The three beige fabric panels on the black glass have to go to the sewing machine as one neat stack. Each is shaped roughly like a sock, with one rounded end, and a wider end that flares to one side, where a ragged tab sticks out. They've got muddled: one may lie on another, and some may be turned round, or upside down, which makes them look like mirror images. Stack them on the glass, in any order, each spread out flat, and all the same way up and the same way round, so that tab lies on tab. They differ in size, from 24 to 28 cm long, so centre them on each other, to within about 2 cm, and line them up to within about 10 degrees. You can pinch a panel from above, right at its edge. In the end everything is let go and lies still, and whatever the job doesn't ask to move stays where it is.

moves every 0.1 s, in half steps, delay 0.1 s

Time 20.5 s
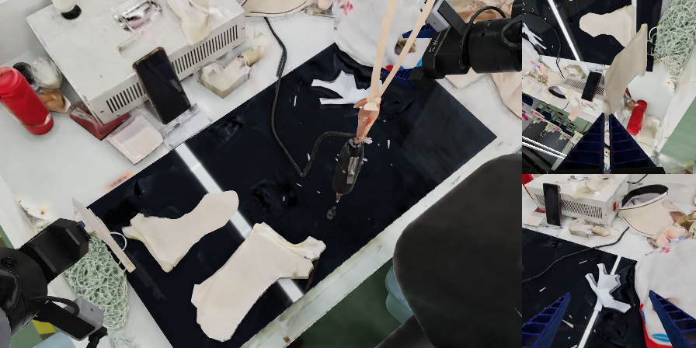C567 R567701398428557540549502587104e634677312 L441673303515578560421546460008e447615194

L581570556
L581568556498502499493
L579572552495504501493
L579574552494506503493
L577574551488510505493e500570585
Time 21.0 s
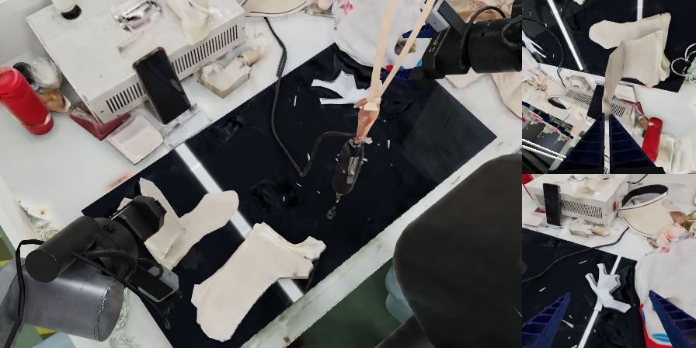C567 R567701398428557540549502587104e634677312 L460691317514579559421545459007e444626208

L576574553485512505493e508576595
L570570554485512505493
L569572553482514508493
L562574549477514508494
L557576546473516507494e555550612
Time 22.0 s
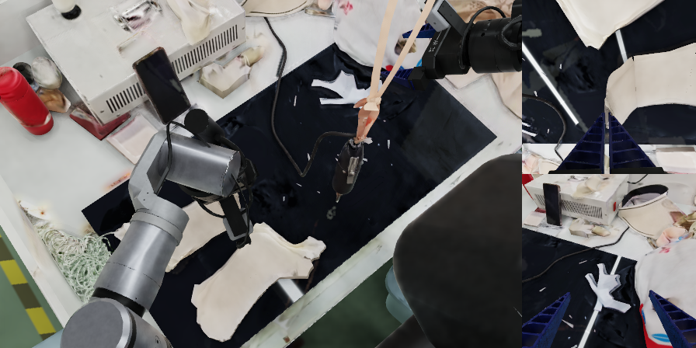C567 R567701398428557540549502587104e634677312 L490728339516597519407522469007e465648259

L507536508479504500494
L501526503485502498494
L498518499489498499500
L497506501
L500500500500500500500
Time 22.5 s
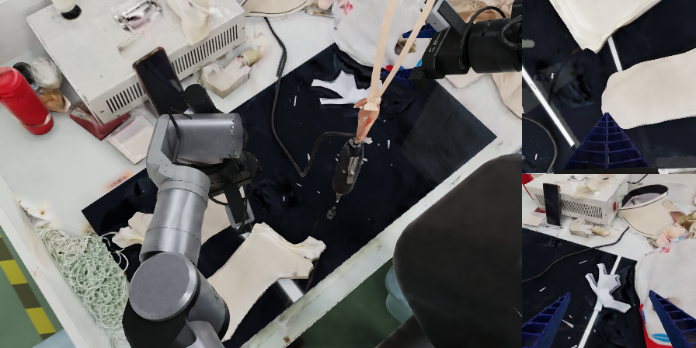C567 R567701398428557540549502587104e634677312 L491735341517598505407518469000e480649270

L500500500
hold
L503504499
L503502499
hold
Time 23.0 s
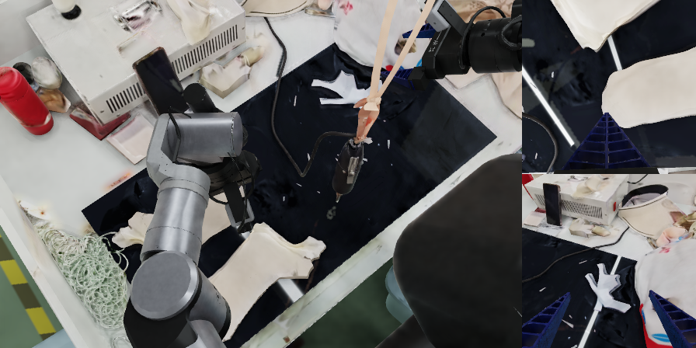C567 R567701398428557540549502587104e634677312 L491734341517598505407518469000e480649271

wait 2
L501492498498500499535
L500482500498500499535
L499460497500500500526
L498446492499498502506
L494442471496500502500
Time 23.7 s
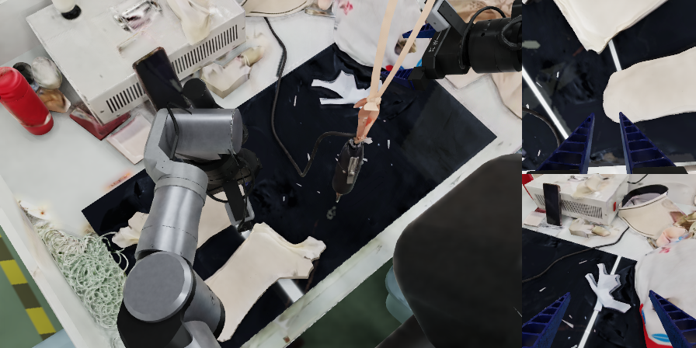C567 R567701398428557540549502587104e634677312 L491730340517598504407517468034e478647270

L494444455492500502500
L486462439489500503500
L489478434489500503500
L487490435487498502500
L489496434487498499500
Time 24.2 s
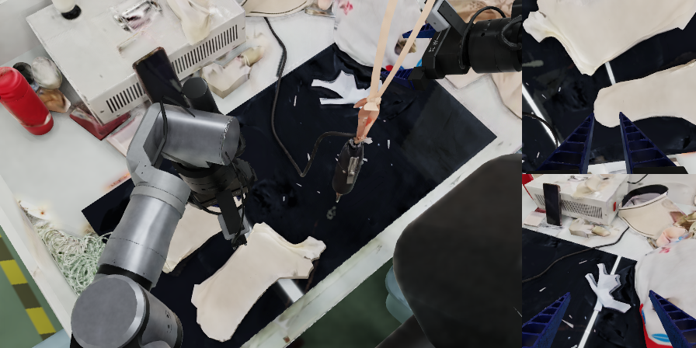C567 R567701398428557540549502587104e634677312 L488720326514599496407512466034e466643263

L487498430487496499500
L483500426486494501500
L491498456491496499500
L491498456492496498500
L486498439490492497500
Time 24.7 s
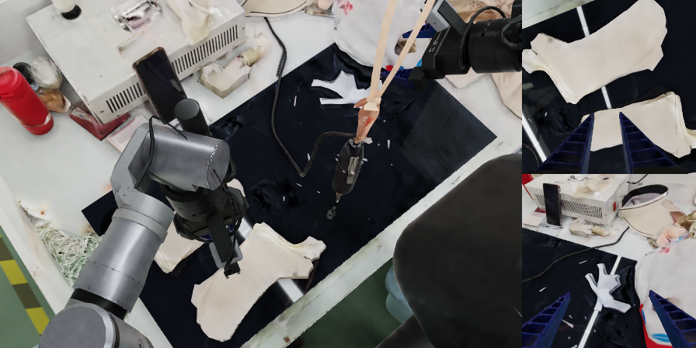C567 R567701398428557540549502587104e634677312 L485720311515598486408509461034e459642255

L482500427488490498500
L491500456492494498500
L491498456494492499500
L488498440493486496500
L484500427493486496500
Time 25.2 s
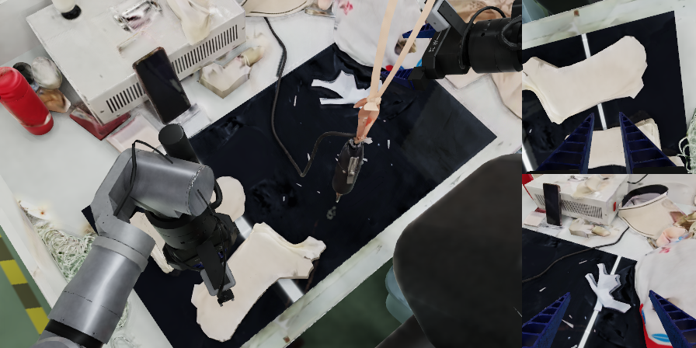C567 R567701398428557540549502587104e634677312 L482720296519596480412507453034e454642246

L492500454495492497500
L493504457497490498500
L490506441499484497500
L488510433498482499500
L491522447499486497500
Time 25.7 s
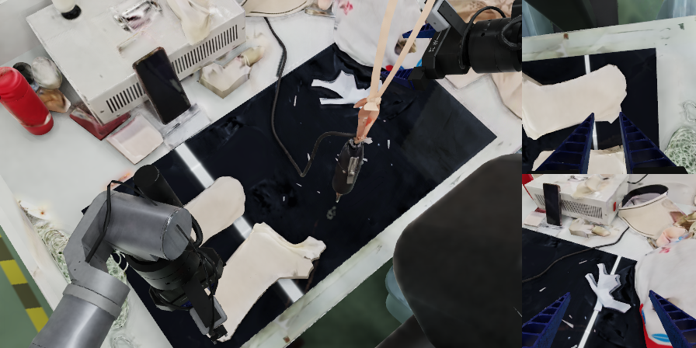C567 R567701398428557540549502587104e634677312 L479721281523595479418507443034e448642233

L493532459499488497500
L493532464498490499500
L498518480
L499518490
L498522496
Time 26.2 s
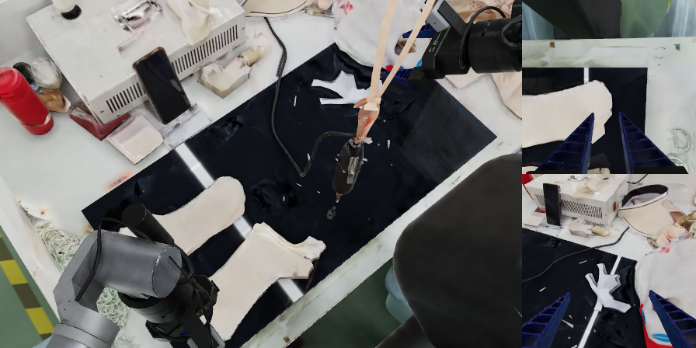C567 R567701398428557540549502587104e634677312 L477727273526595480423508436034e446643224

L500524493500498500500
L499520497
L499516497
L499512497
L498510499
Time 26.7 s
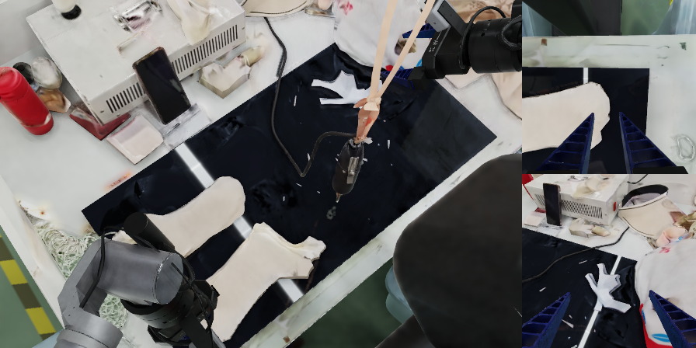C567 R567701398428557540549502587104e634677312 L477732272526595481424508436034e446645223

L500510500
L500510500
L500512500
L499508502
hold
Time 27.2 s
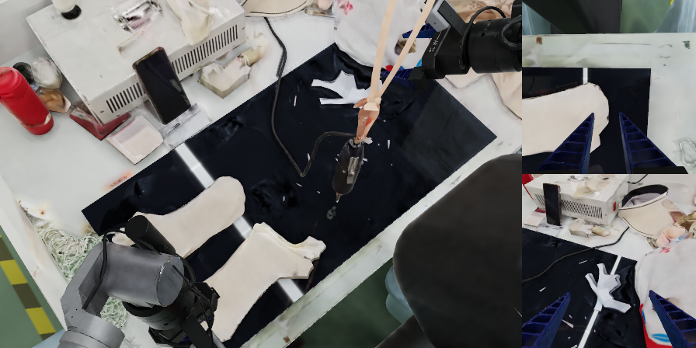C567 R567701398428557540549502587104e634677312 L477735272526595480424508436034e446646223

hold
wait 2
L501504503
L501508503
L501508503
L501510503
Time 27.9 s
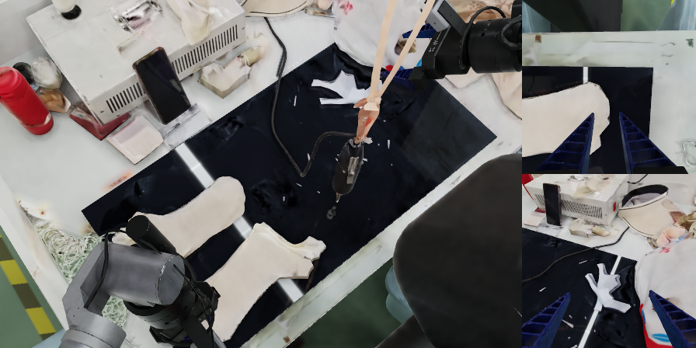C567 R567701398428557540549502587104e634677312 L477736272526595481424508436034e447647223

L501510503
L502508501
L501508503
L501510503
L499508502
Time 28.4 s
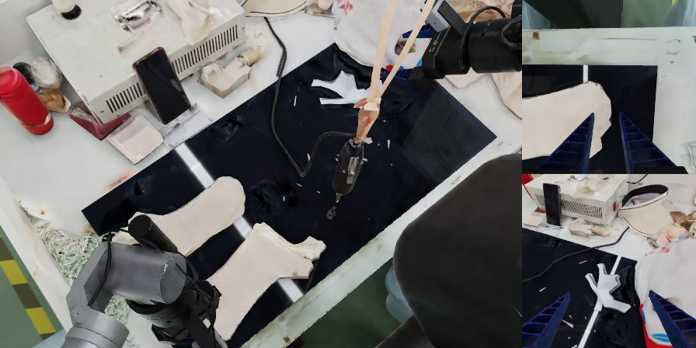C567 R567701398428557540549502587104e634677312 L477738273526595481424508436034e447648224

L500508500
L500510500
L501508498
L500508500
L500510500
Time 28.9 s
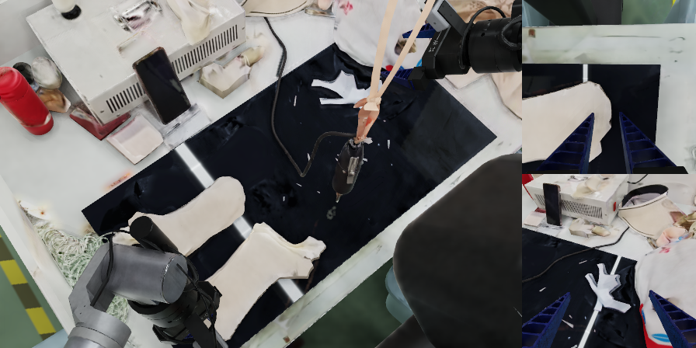C567 R567701398428557540549502587104e634677312 L477740273526595481424508436034e448649225

L500508500
L500500500
hold
L500498500
L500496500
hold
L498498499500500500465
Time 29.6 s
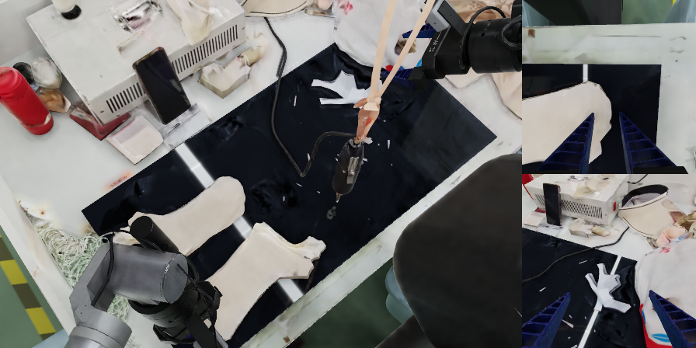C567 R567701398428557540549502587104e634677312 L478740273526595480424508436034e448650225

L498498499500500500465
L497500498499500502479
L500500500500500500492
L500500500500500500492
L500500500500500500492
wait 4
L502494501
L502488504
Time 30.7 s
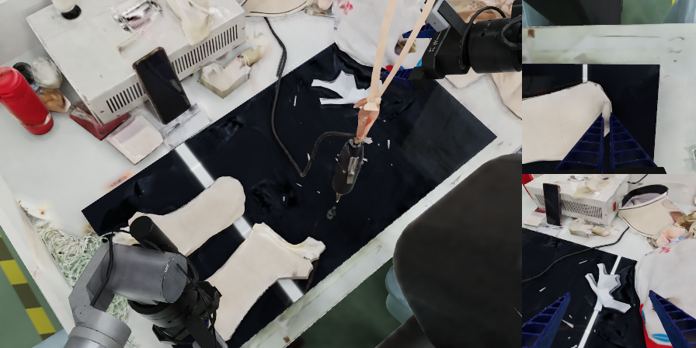C567 R567701398428557540549502587104e634677312 L477740273526595480424507436009e448649225

L504472505500504500492
L505460507
L508444514503508502492
L510434515503512502492
L514416520505516503492
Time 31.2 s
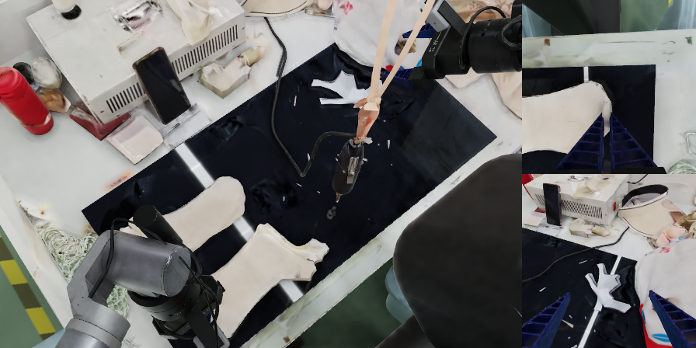C567 R567701398428557540549502587104e634677312 L479731275525595480421507440009e447645226

L515406522505518503492
L519396527507524504492e500460528
L519390527507526504492
L523388529509530505492
L522390531509532505492
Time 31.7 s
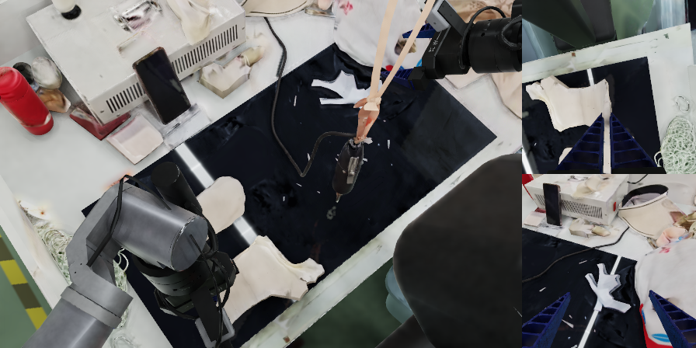C567 R567701398428557540549502587104e634677312 L484706280518596479410507456009e446634232

L522394531510532503492
L520398530510530503492e514422531
L517404526510528503492e516418525
L512410523509528505492
L511418520508528502492
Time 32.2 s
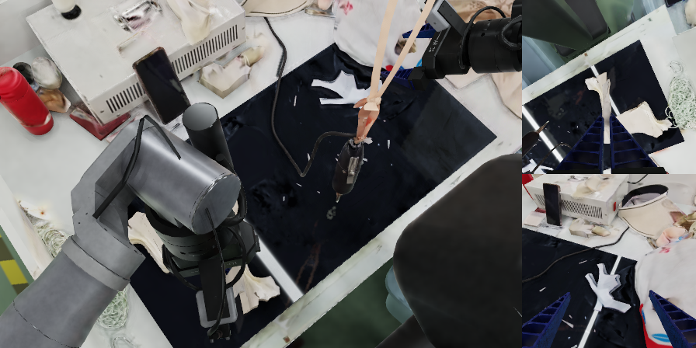C567 R567701398428557540549502587104e634677312 L489680286510598483402507483009e450619241

L516422521509528501492
L507432516508528502492e518440505
L501440514508530502492e517438498
L484452512509532505492
L480460507508536507492
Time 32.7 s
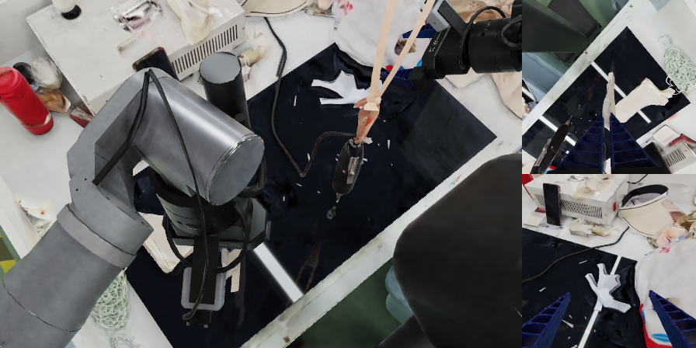C567 R567701398428557540549502587104e634677312 L491663290504599487401506512009e453606243

L470468504509540508492
L463474504512546507492e498468467
L448484498511550509492e492470454
L438490495508552509492
L432496491504554509492
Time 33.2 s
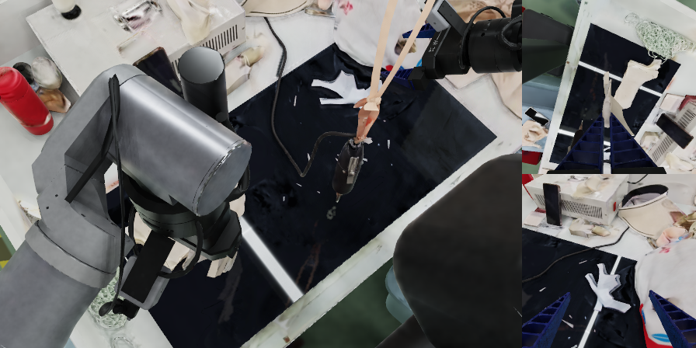C567 R567701398428557540549502587104e634677312 L481656291494600497415497553009e453601236

L426498488504556509492
L422500488499554509492e491490451
L418500486497552510492e495486456
L415498488495550513492
L413500487491548516492
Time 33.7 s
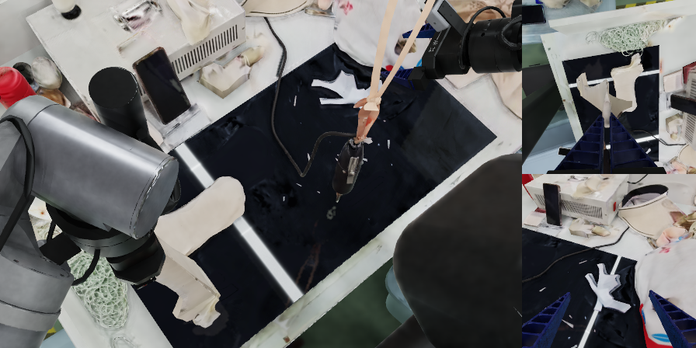C567 R567701398428557540549502587104e634677312 L461656288485599503454491588009e450601226

L419504488491550516492
L424504491493550517492e499492469
L433504496496552516492e501488466
L436500500497556517492
L446504506501558514492
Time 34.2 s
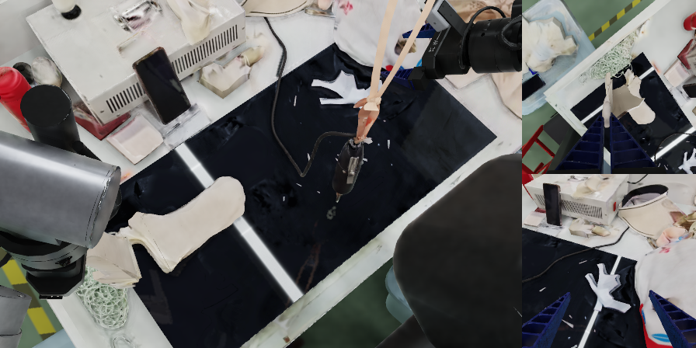C567 R567701398428557540549502587104e634677312 L441656287472596508503493600009e449600219

L453508510502558513492
L464508514502558513492
L471510518503556511492
L485516526504550509492
L495520529505544507492
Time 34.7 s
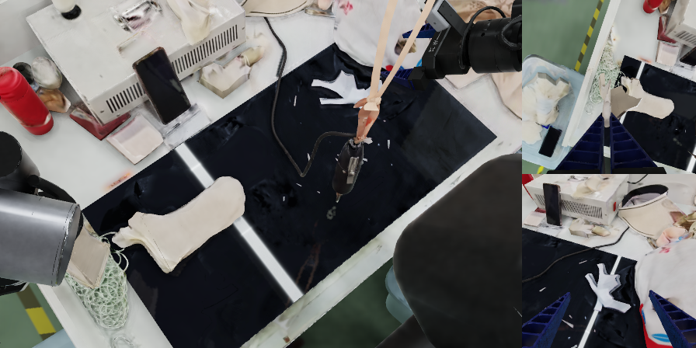C567 R567701398428557540549502587104e634677312 L431659291470592526555495583009e448603212

L514528536504538505492
L523532541502530504492
L542542547501522503492
L550550549501516503492
L561560554499510502492
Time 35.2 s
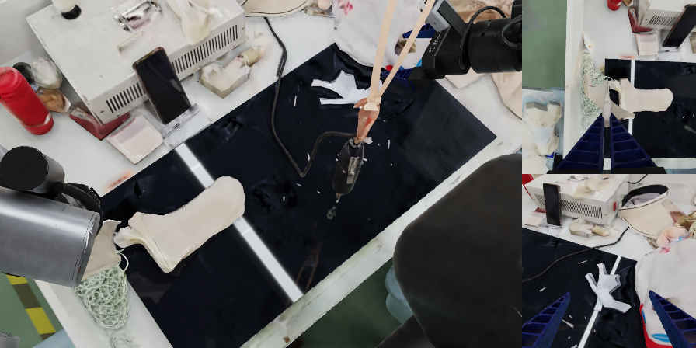C567 R567701398428557540549502587104e634677312 L437667302475590536576495565009e447606215

L569566556
L574572556
L570574554e505548576
L570578551e510556579
L570580551498502499492
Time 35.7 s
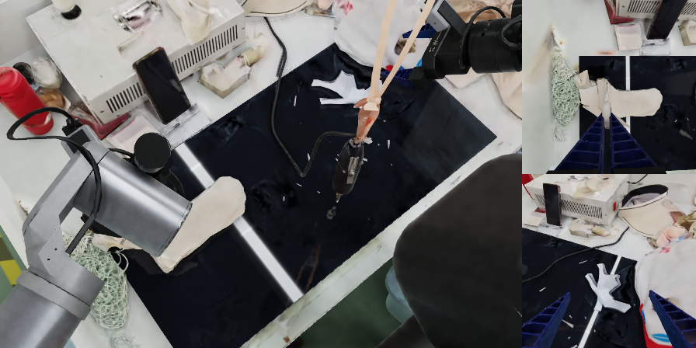C567 R567701398428557540549502587104e634677312 L454684317475589537578496562009e448614232

L567578552497504501492
L568576555496504500492
L568576555497504498492
L567574557497504498492
L562578552495504497492e550564566
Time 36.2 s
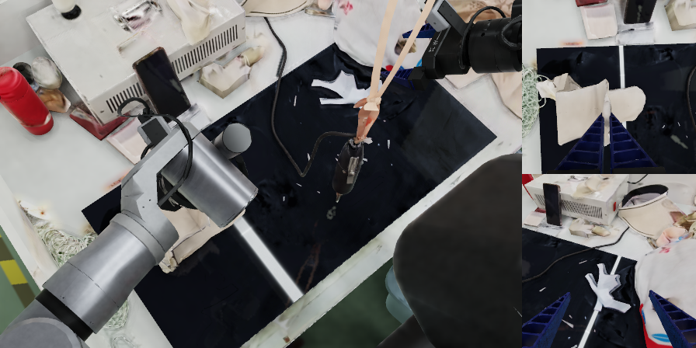C567 R567701398428557540549502587104e634677312 L472703331477590536581497559009e456626252

L558580552495504497492e554566559
L550582542493504496492
L544578539493504496492
L533570531493502496492
L527562525493502496492
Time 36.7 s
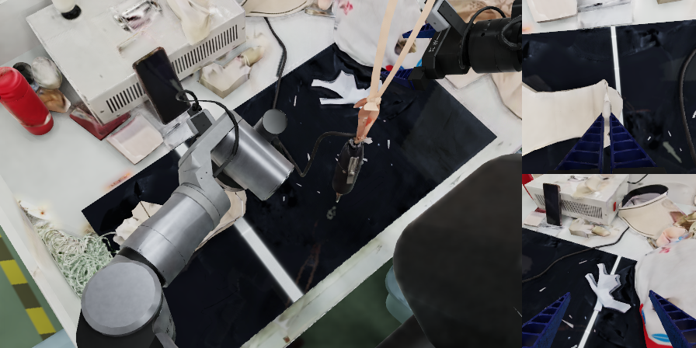C567 R567701398428557540549502587104e634677312 L486723343481593533584497555009e469640266

L516552516493502496492
L510546510493500496492
L501530505
L503520502
L500510500
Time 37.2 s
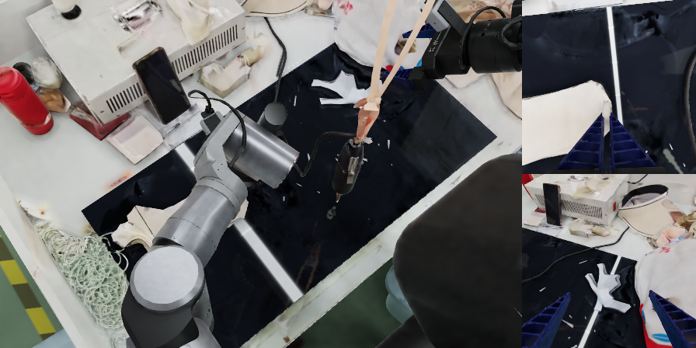C567 R567701398428557540549502587104e634677312 L490734347484595529584498554009e478646271

L501504498
hold
hold
L500502500498502499514
L500502500498502499513
L500500500500500500510
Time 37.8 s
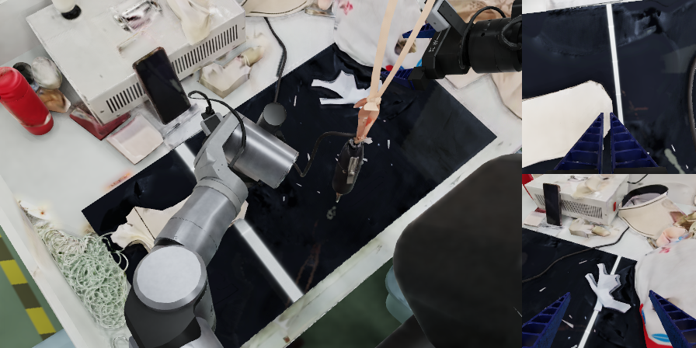C567 R567701398428557540549502587104e634677312 L490734347485595528585498553015e479646271

hold
hold
hold
L498492499
L500484500
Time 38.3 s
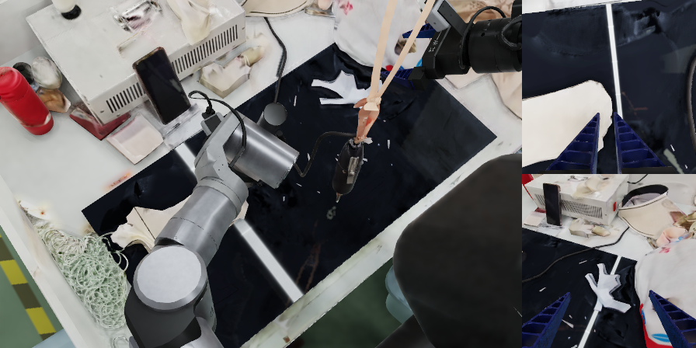C567 R567701398428557540549502587104e634677312 L490734347485595528585498553020e479646271

L503458499
L504440498
L506420494500500500515
L510410490500500500515
L510416494503500499508
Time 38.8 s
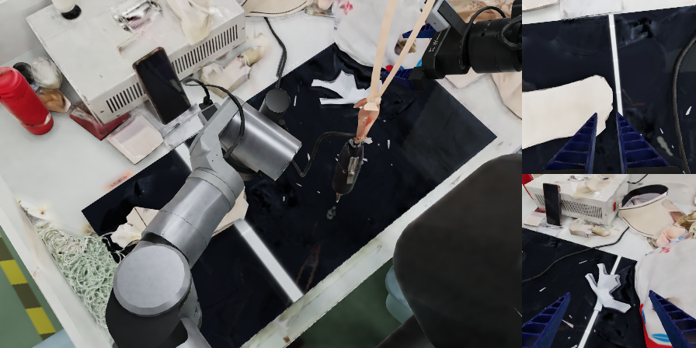C567 R567701398428557540549502587104e634677312 L490721345484595527584498554030e475640270

L508430493
L506452494
L506468497
L504486498
L500494500
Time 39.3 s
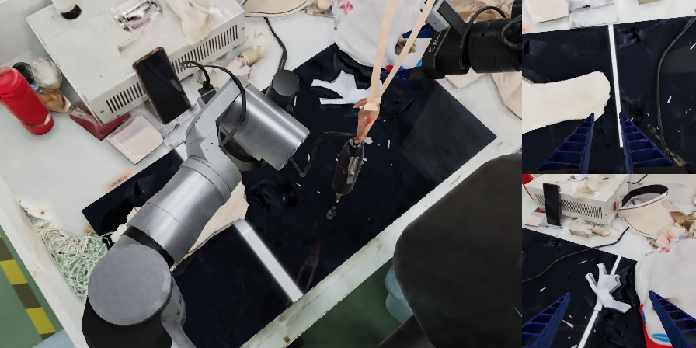C567 R567701398428557540549502587104e634677312 L492709343485595528584498554034e472633269

hold
hold
hold
hold
hold
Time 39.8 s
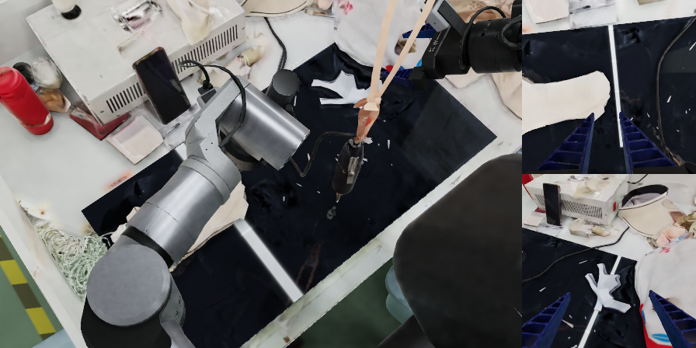C567 R567701398428557540549502587104e634677312 L492708343485595528584498554034e472632269

hold
hold
hold
hold
hold
